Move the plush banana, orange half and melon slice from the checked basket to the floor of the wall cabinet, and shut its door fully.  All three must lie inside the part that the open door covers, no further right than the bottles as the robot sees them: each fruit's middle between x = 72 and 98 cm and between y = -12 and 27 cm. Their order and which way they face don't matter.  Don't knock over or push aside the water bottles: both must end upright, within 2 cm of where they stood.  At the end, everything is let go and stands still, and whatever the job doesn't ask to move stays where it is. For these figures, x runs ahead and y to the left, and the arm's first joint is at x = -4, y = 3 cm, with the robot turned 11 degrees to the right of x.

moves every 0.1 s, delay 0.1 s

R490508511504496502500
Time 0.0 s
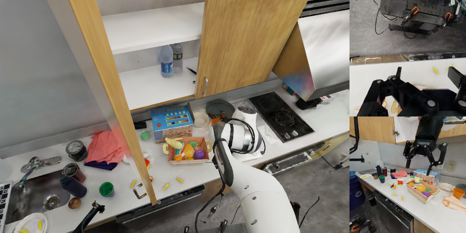C552 R560717339492597477406485470088e548629239

R481515522507492504500
R464528540514486508493
R452538553518481511493
R445544561521478512490
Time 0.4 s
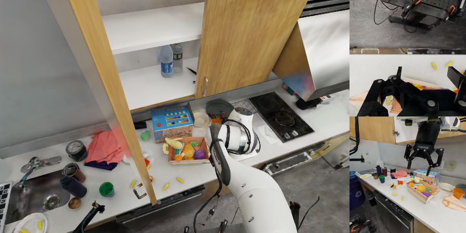C552 R555721345490598484409484461084e547629240

R443547563521476512500
R443546564522476512491
R444546565522476512500
R445545566523476512492
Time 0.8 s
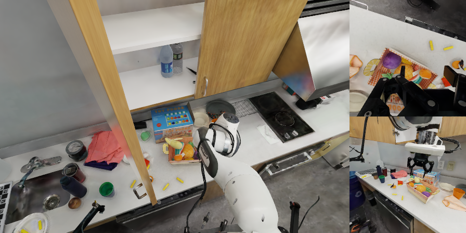C552 R537734364479598502423484438074e544631249

R446545567523476512500
R450542565522477511493
R454538564521478510500
R464529555517483507500
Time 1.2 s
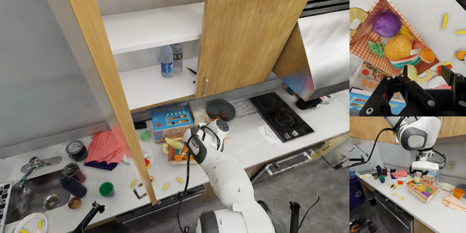C552 R520748380464592516442491419066e540635263

R473521546513487505500
R486511533509492503500
R494502523506495503500
R500497516504498502500
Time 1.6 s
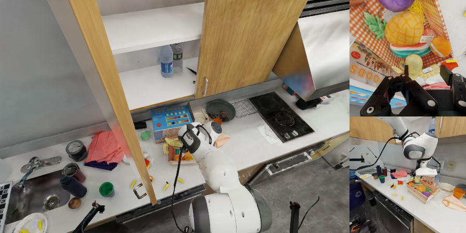C552 R511756390457588520453498412064e537640274

R501495511503499502500
R501495509503499501500
R500496507
R500497506
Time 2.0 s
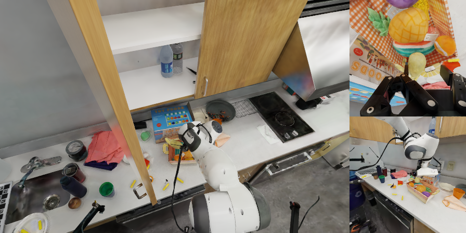C552 R511755392456587522454499411064e537641275

R500499504
R500500502
hold
hold
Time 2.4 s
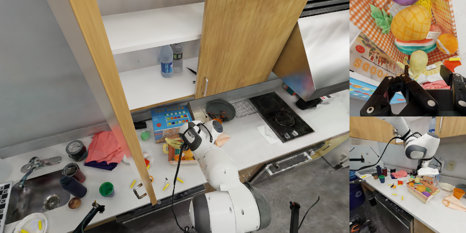C552 R511754393456587523455500411064e537641275

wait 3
R496508501500501500500
R491515501500502500500
R487522502
R486526502
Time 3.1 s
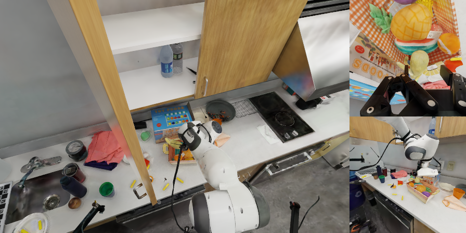C552 R510756394456587523454500411064e537642276

R487527504
R488525505
R488522507
R489520508
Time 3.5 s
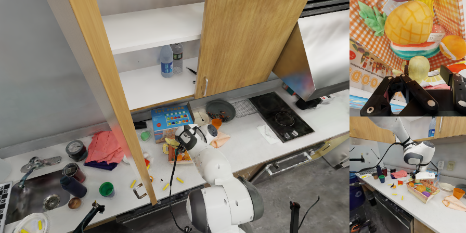C552 R507764394456587523453500412064e535645280

R490517508
R491515507
R492511506
R493508504
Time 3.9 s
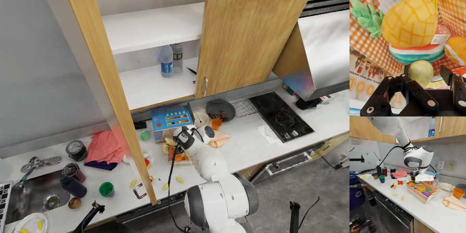C552 R504769396456587523453500412064e534647284

R495503503
R497500502
R497498502500500500460
R498498501500500500460
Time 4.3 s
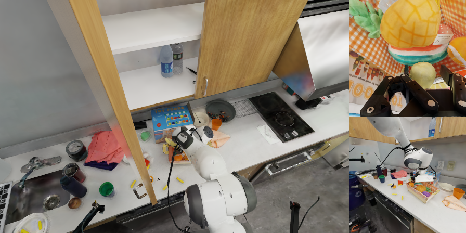C552 R503771397456587523453500412063e534649285

R498499500500500500460
R498500500500500500460
R498500499500500500460
R498500499500500499461
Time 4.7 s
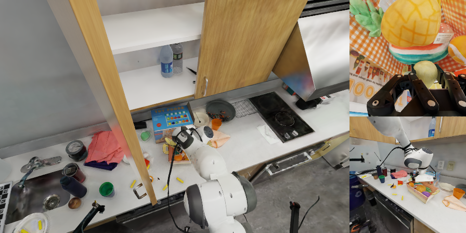C552 R503770397456586524453500412040e534649285

R498500499500500499461
R499500500500500499461
hold
R502500500
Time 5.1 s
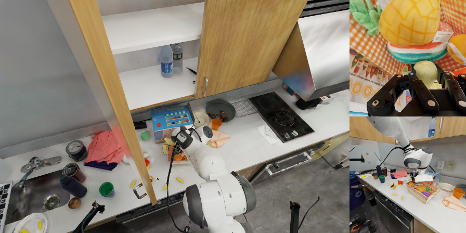C552 R502770397456587523453500412040e533649285

R502500500
hold
hold
hold
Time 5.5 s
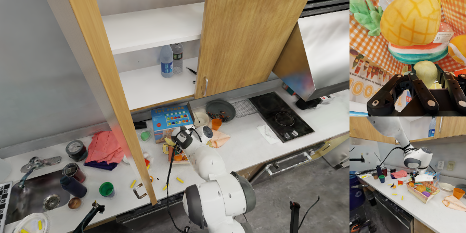C552 R503770397456587524453500412040e533648285

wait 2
R500489499
R501479498
R501455496
R502433493
R500415485499499502490
R499405477499499503490
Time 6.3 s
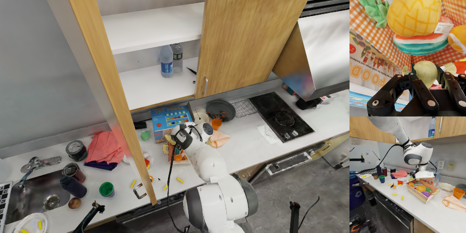C552 R503761399457587526451502413040e534645281

R498406464501500506490
R497411452502501507490
R495417441502501509490
R493421435503502510490
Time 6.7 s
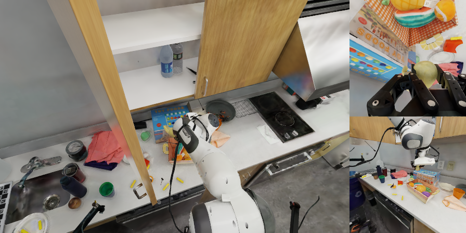C552 R501733396453583530450503414040e537636266

R492420435503502511490
R490419438504502511490
R488417444503501511490
R487415450503501510490
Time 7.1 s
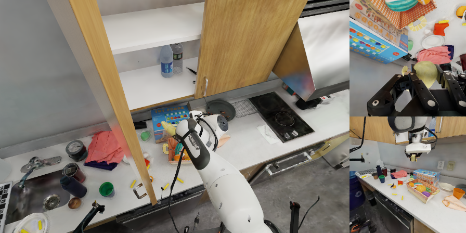C552 R499709383446576536447503415040e542630246

R486415458503501509490
R486415465502501508490
R485416473502500506490
R484416481501500504490
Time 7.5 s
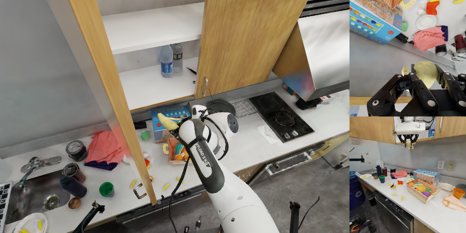C552 R495682374440568542444501417040e545629230

R476420495501499503490
R469424507500499502490
R456440525500499501490
R447454540
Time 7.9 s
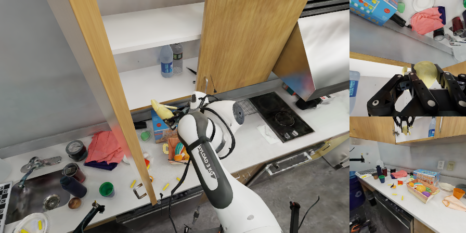C552 R488657373436562545443501418040e546629227

R439476554498499499490
R435491565
R435503572
R435508576
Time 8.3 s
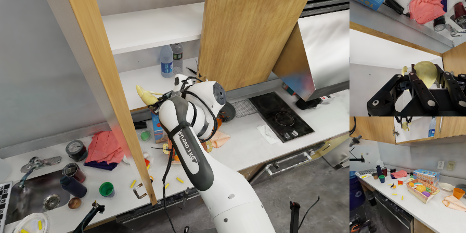C552 R471647384434561544444499417040e540629241

R438511573500500499490
R442512569
R450515560
R458518553
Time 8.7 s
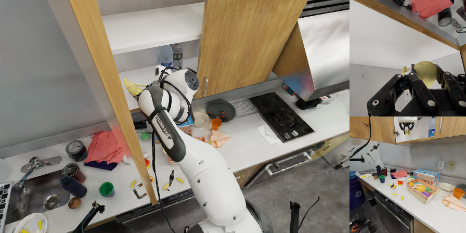C552 R453652402434562543444498417040e532635262

R471522540
R481525529
R491523518
R496518511
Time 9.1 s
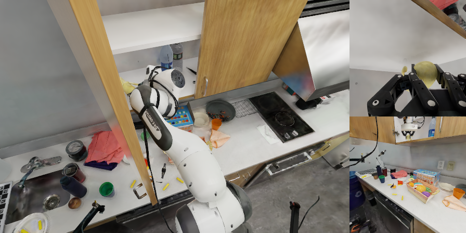C552 R444659411434562543444498417039e526642273

R499509506
R500503503
R501500502502500499526
R502499501502499499526
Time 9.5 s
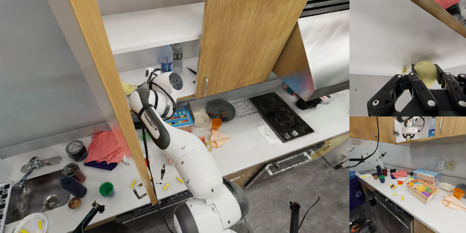C552 R442664414435562544443498418039e525643275

R502500501502499498526
R502501500502499498519
R502501500501499498510
R502501500
